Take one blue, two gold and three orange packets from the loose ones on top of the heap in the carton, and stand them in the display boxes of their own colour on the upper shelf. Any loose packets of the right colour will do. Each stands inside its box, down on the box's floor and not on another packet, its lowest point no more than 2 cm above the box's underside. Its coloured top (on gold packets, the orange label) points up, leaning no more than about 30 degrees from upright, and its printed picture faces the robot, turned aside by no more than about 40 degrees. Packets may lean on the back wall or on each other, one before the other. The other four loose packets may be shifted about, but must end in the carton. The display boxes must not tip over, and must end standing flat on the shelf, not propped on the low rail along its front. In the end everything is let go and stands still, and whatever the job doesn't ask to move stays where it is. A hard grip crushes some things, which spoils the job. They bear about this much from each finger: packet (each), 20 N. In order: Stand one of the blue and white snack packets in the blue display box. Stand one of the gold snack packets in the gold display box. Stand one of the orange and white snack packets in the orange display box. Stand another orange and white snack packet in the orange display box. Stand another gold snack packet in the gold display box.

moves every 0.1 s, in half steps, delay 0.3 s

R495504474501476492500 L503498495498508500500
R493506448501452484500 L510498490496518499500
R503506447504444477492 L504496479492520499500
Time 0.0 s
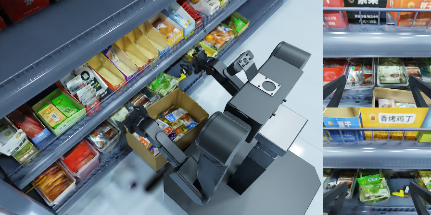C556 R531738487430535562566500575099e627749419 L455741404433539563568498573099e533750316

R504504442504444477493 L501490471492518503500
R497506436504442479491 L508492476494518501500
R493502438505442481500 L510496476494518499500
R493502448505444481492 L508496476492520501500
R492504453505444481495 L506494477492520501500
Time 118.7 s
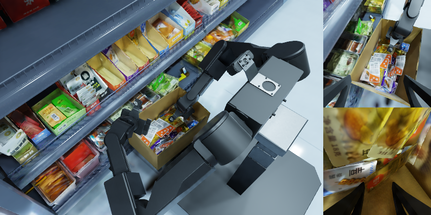C556 R531799445510593535436479574044e568705474 L478730393535564568589501454083e473700287

R489376473486496511500 L546536541515534540500
R492374479479494518500e521412547 L544532543518534542500
R511382496467496530510e566406565 L543530537517534540500
R514386508461494542510 L543532537516534542500
R537408512454498539515 L545528537513538540500
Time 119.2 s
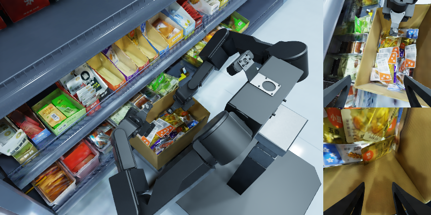C556 R529775442508594532437480575044e571692481 L481740398527570566575527440083e475707292

R530420511454498541510 L547526534511542539500
R526424512455498543514 L542528531505544538500
R524424518455500545510 L544524533500548535500
R527430524457502542514 L534518533496552533500
R525432524457502542509 L533520527491554528500
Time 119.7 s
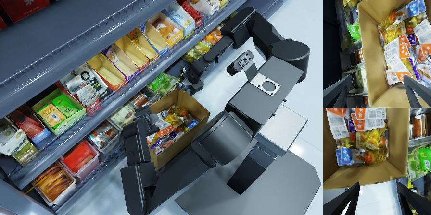C556 R531752446474596497442487580061e598675494 L487751405520574564537555425083e478717302

R525434524456502540513e617486483 L524520522485552527495
R526440532458504538509e602492480 L520522519478550524495
R517476529475508521506 L511524518474548523495
R512504520494506501500 L503526516471548521500
R503506493 L500538512471548521495
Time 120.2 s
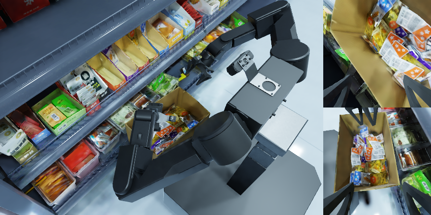C556 R535732450440569460443497582080e628667495 L495758410525584547486551415080e466708318

R502504489 L496548513472546523500
R502504489 L495564509475540521500
R502504489 L494574509479532518500
R502504489 L484592501484516513500
R501502492 L480600502491506508500
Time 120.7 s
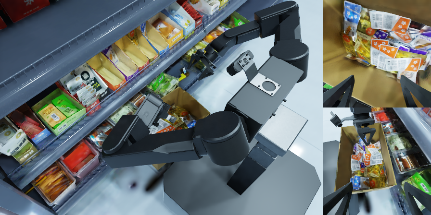C556 R537730454435564459446499584083e635667493 L499766413524596516443527422073e459694344

R499500494 L475604496495498505500
R499500494 L481614485494496503500
L488574488494496503500
L487530494494496503500
L490502502
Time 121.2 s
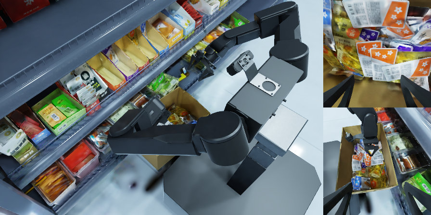C556 R537731454435563458445500584083e635667493 L498787416519598507432518429073e462696358

L491500504
L493498505
L492498503
L495498505
L492498503
L494498503
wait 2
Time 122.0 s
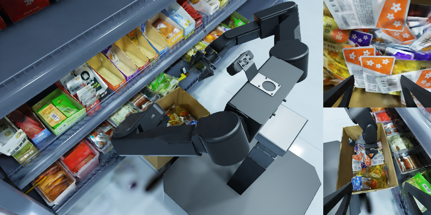C556 R537731453435563458445500584083e635667493 L497794414519598504433516428073e465701358

hold
L502506500
L504512499500502498500
L504512499
L503516495500502500500
L507518495500504498500
L507516495
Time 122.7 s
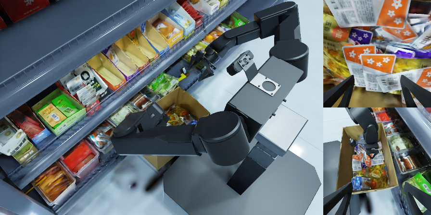C556 R537731453435563458445500584083e635667493 L497795415519598504433516428073e465700359

L507518495
L509520494
L510520490498502498500
L512520490
L510518490
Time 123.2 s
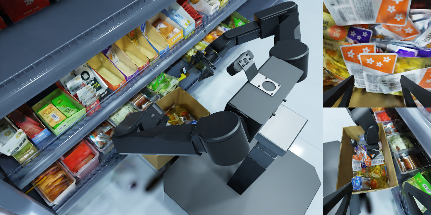C556 R537731453435563458445500584083e635667493 L497796416519598505431517429073e466701360

L511520492
L513520492
L511520492
L511520492
L510520490
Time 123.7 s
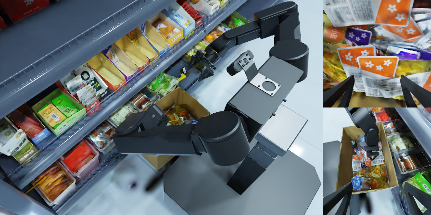C556 R537731453435563458445500584083e635667493 L497799415520598504431517430073e467702361

L510520490
L511520492
L511520492
L510518490
L508514488
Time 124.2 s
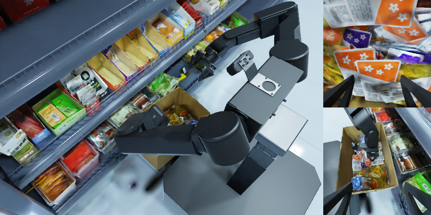C556 R537731453435563458445500584083e635667493 L498801416520598504431517430073e468703362

L506512489
L500500500
hold
hold
L504502497
L504504497
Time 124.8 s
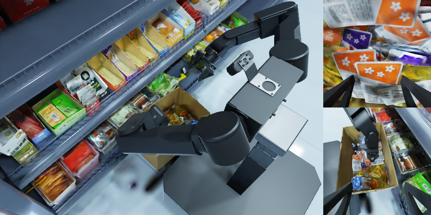C556 R537731453435563458445500584083e635667493 L498802416520598504431517430073e468704362

L504502497502500500495
L502502498502500500495
L502500500502500500495
L500500498500500500495
L502500498500500500495
L500500498500500500495
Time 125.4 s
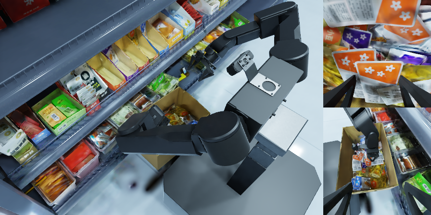C556 R537731453435563458445500584083e635667493 L498802416520598504431517430067e468704362

L502500498500500500495
L500500498500500500495
L502500500500500500495
L502500500500500500495
L504500499500500500495
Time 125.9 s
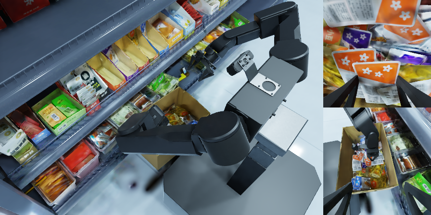C556 R537731453435563458445500584083e635667493 L498802416520598504431517430059e468704362

L502500500500500500507
hold
hold
hold
hold
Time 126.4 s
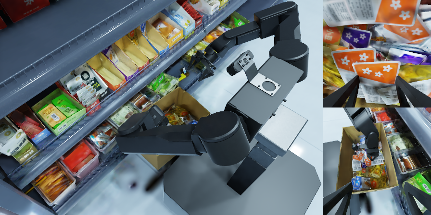C556 R537731453435563458445500584083e635667493 L498802416519598504431517430056e468704362

L505488495
L508474488
L522460488
L524454486
L525424504
L519396517
R473498462508498525500 L509380527508500499500
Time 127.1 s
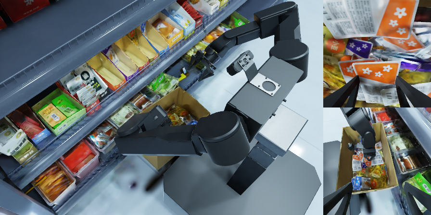C556 R537731453435563458445500584083e635668493 L502799412519598502430515430056e467703361

R446496424515494548500 L507380525508498497500
R443492372510484555500 L501386516511488484500
R442486366510482557500 L495388515515476473500
R442488380510486555500 L475402507516464467500
R442492388512488555500e434618471 L470416505520462462500
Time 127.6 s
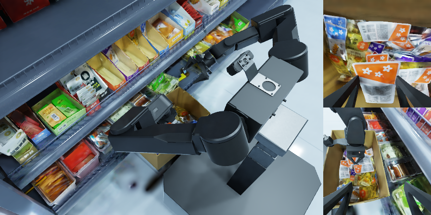C556 R529732449422552465448479583083e631674493 L508777414523597504433519428056e462695357

R441494387510488555500e430624460 L475432498519460458500
R437498399509492553500 L476444492515458459500
R457508453507498529500 L473442499517458460500
R484518493 L471440499519460460500
R501518518503504495500 L469442495517460460500
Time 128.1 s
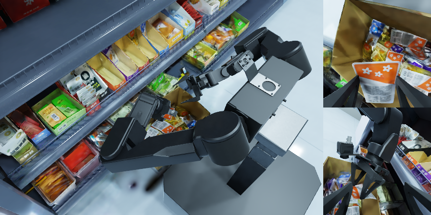C556 R514727419410510458460443572083e615699488 L505755415549583528467547418056e458694336

R501514518 L468444493515458461500
R503512516 L469444495517460460500e531528421
R501510516 L471444495517460460500
R500510512 L479466496510476476500
R501504506 L487490494501492496500
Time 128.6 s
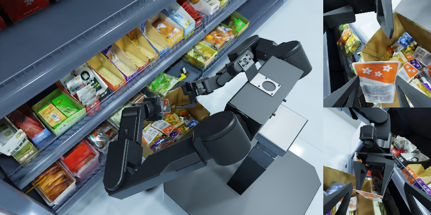C556 R510727414410502457465438570083e608706484 L501740415560555558517562423056e462700315

L492496501
L494492501
L494492503
L494492503
L494494501
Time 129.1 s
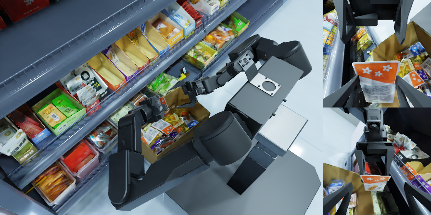C556 R510728415409504458465438570083e609706485 L498736414558543569536562430056e466703307

L496494501
L496498501
L496498501
L496498501
hold
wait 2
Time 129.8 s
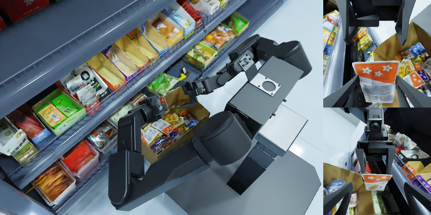C556 R510728415409504458465438570083e609706485 L498735414558543569536562431056e466703307

hold
R482504493497498496500
R470508489495496493500
R468504491
R466494492
R470496493500498500500
R468496491
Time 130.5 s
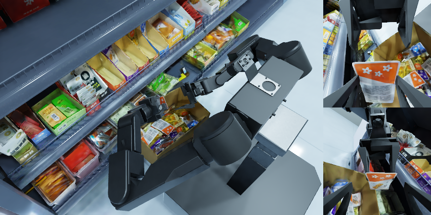C556 R509730414410507457461442572083e607706485 L498735414558543569536562431056e466703307

R473494495
R477496494
R477496494
R474494492
R474494492
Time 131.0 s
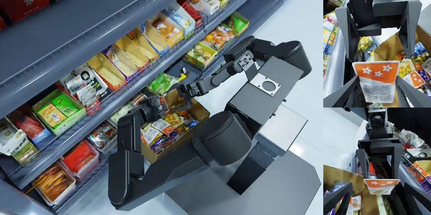C556 R505731413411507455460443572083e603707484 L498735414558543569536562431056e466703307

R477494494
R481494497
R486492499
R486492500
R488490500
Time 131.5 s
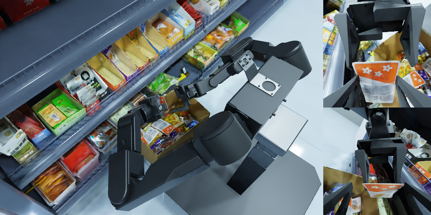C556 R502731411411508455459443572083e600708483 L498735414558543569536562431056e466703307

R488490500
R488490500
R490492500
R494496501
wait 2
R498500500500500500495
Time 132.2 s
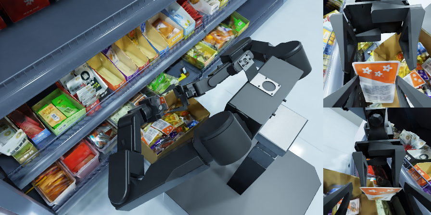C556 R501730411411507455460442571083e599708483 L498735414558543569536562431056e466703307

R498500498500500500495
R500500498500500500495
R500500500500500500495
R500500500500500500495
R500500500500500500495
R500500500500500500495
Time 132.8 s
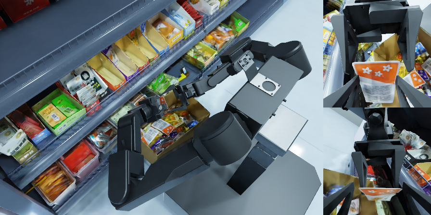C556 R501730411411507456460442571077e598708483 L498735414558543569536562431056e466703307

R500500500500500500495
R500500500500500500495
R500500500500500500495
R500500500500500500495
R500500500500500500495
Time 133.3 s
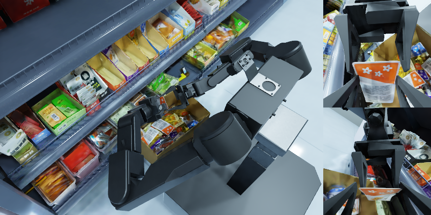C556 R501730411411507456460442571067e598708483 L498735414558543569536562431056e466703307

R500500500500500500495
R502500500500500500495
R502500500500500500495
R502500498500500500495
R502500498500500500495
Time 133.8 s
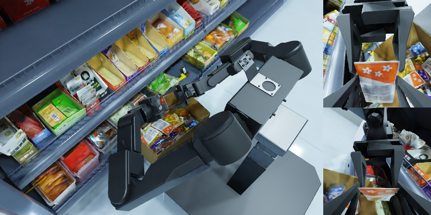C556 R500730411411507456460442571058e598708483 L498735414558543569536562430056e466703307

hold
R502500498500500500507
hold
hold
hold
L500500500502500500524
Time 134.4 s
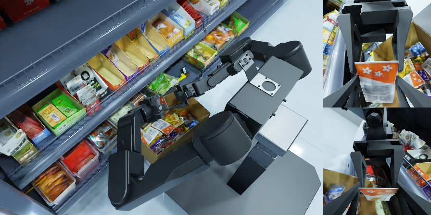C556 R500730411411507456460442571057e598708483 L498735414558543569536562430056e466703307

L500500500500500500524
L500502498500500500516
hold
hold
hold
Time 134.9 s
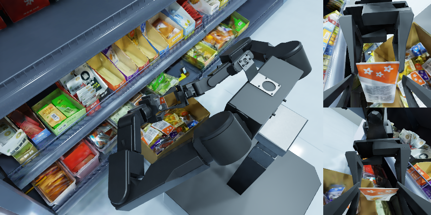C556 R500730411410507456460442571057e598708483 L498735414558543569536562431078e466703307

hold
L477484472
L454466445
R500454510492514499500 L455476455
R500408522483528497500 L485486484
R503362516476530502500 L516490509
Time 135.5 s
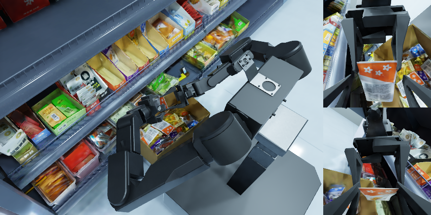C556 R500730411410507456460442571057e599708483 L496733411559542569537562431079e465702305

R508358511476528504500 L518492509504506499500
R487366506476532502500e464526478 L516492509
R467370496472536503500e421538457 L514492510
R432382482469538508500 L511494506
R414420473472536503500 L506498501
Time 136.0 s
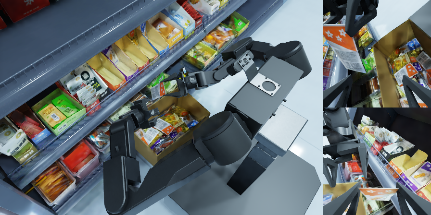C556 R498711420402510483480454586057e596709481 L490732406557544570537562431079e465696299

R391446479476536500500 L514524508491516518500
R375464496479538498500 L523548514482530538500
R384484521487530496500 L537550526483536542500
R395494539493520497500e442488460 L539554524481538542500
R413504568497514496500e478486492 L539558515479538540496
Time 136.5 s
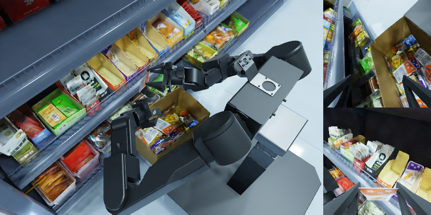C556 R477689416402510517514479597057e568716465 L492736408557555561521562424079e463696306

R422510577497510496500 L538554520481538542500
R454502551502506500500 L540558517479540542500
R481498528 L540560517479540542500
R495498505 L538572518479538542500
R497498505 L531584517477536543500
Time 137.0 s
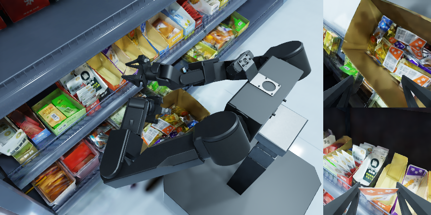C556 R459689425404512524522482596057e557714458 L498749412545582534477548415076e459695327

R497498505 L522596512478530536500
R496498503 L510600512483522531500
R496496503e495486509 L496608503487510521500
R498496500e495486509 L492614499490504510500e529532539
L486622490491498506500
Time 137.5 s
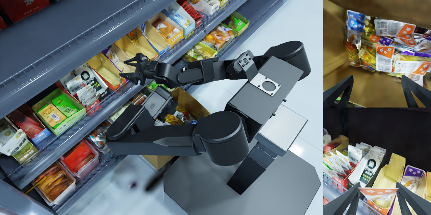C556 R458689426404512526523482596057e557713458 L508767417520598509438520424076e461695356

R502508502 L487628484492494503500
R502508500 L489584486492494501500
R502506500 L489542486492494503500
R502504500 L491512495
R502504502 L493508497
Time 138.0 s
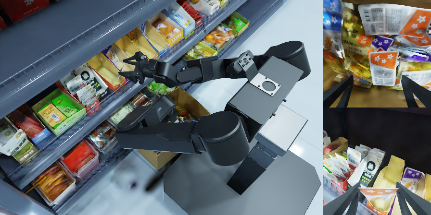C556 R457688427404511526524482595057e556711459 L508790419514599505434514426076e468701365

L493508497
L493508497
L493506497
L496504499
hold
hold
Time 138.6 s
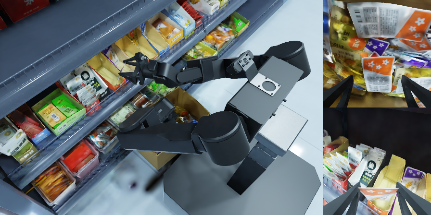C556 R458688426404511526523482595057e556711459 L507793417513599503435511425076e469703365

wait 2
R488500512500498498500
R478500522497496496500
R470500536499500494500
R468496546499502496500
R470506538497502494500
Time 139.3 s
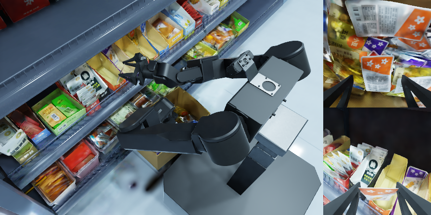C556 R456690426403514522519483597057e556711460 L506794417512599503435511425076e469703365

R474520535495504493500
R471522534492504491500
R467528534492504487500
R456528540491504483500
R449528546490504479500
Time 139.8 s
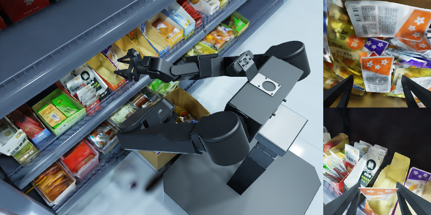C556 R451691431403517520518485597057e556709461 L507794417512599503435511425076e469703365

R446526550488506480500
R447528554488506478500
R448530552488506478500
R449532554488506476500
R449534556486506476500
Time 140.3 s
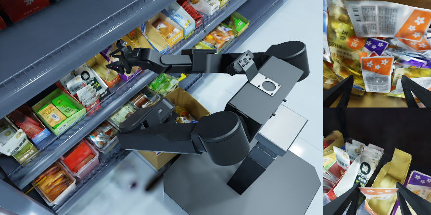C556 R440691440406528517515492599057e551702462 L507794417512599503435511425076e469703365

R451536557488508476500
R469538544493508481500
R478540536493508483500e483468497
R479542530489506482500e481466495
R485540527497506482500
